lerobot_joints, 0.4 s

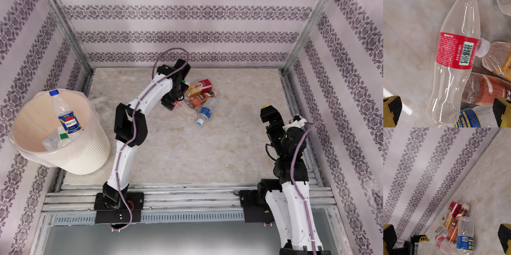R joints -1 25 29 -14 -5 60, 258 -297 263, 98 6 -18, -12 -50 -85, 93. L joints -31 130 126 -71 -6 -84, 444 69 126, 28 -2 -96, 79 -57 24, 81. Camera -181 25 950, 49 -3 -87, -3 -100 2
{"right_j1.pos": -1.5, "right_j2.pos": 24.7, "right_j3.pos": 29.1, "right_j4.pos": -14.3, "right_j5.pos": -5.4, "right_j6.pos": 59.6, "right_grip.pos": 100, "left_j1.pos": -30.6, "left_j2.pos": 130.2, "left_j3.pos": 125.9, "left_j4.pos": -70.6, "left_j5.pos": -6.5, "left_j6.pos": -84.4, "left_grip.pos": 87}

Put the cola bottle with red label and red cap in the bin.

{"right_j1.pos": -1.5, "right_j2.pos": 24.7, "right_j3.pos": 29.1, "right_j4.pos": -14.3, "right_j5.pos": -5.4, "right_j6.pos": 59.6, "right_grip.pos": 100, "left_j1.pos": -31.6, "left_j2.pos": 133.1, "left_j3.pos": 127.2, "left_j4.pos": -69.7, "left_j5.pos": -7.8, "left_j6.pos": -85.6, "left_grip.pos": 87}
